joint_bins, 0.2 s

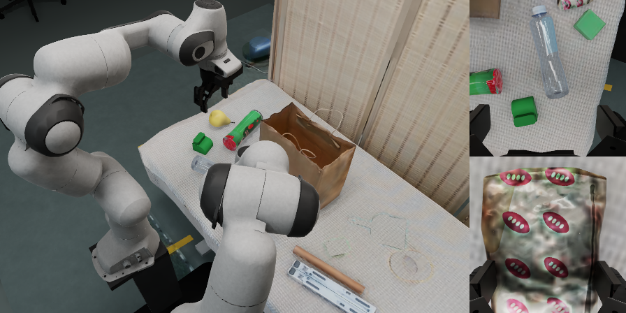R joints 26 25 18 -132 -19 155 87, 367 119 31, 1 0 -100, -95 -30 -1, 76. L joints 7 -28 5 -135 2 107 44, 394 335 377, 0 0 -100, -98 -19 0, 85. Camera -82 -411 1170, 38 51 -77, 80 -60 0

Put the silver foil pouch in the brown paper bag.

122 126 125 124 131 131 129 228 128 128 128 128 128 128 128 255
